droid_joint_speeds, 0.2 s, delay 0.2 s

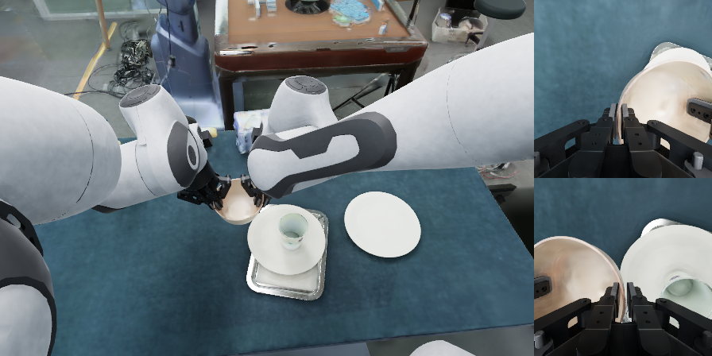R joints 138 -16 -112 -134 -3 145 -22, 465 16 168, -2 24 -97, 6 -97 -24, 9. L joints -6 -2 -5 -143 -23 142 -42, 459 125 171, 1 -24 -97, 6 -97 24, 4. Camera 23 26 813, 62 -3 -79, -6 -100 -1

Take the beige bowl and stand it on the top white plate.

[0.00, 0.00, 0.01, -0.01, 0.01, 0.01, 0.00, 1.00, 0.00, -0.01, 0.00, 0.00, 0.00, 0.00, -0.01, 0.96]
